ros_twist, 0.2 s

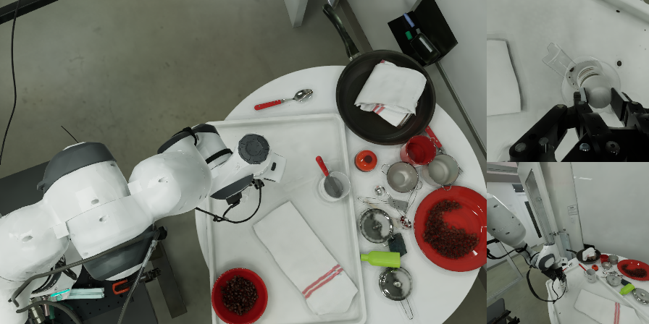R 560 53 122, -1 2 -100, -9 100 2, 30. Camera 465 -135 1461, 7 16 -98, 93 -38 0

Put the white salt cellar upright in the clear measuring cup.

twist: {linear: {x: 0.001, y: 0.001, z: -0.057}, angular: {x: 0.00, y: 0.00, z: 0.00}}
gripper: {position: 0.000}
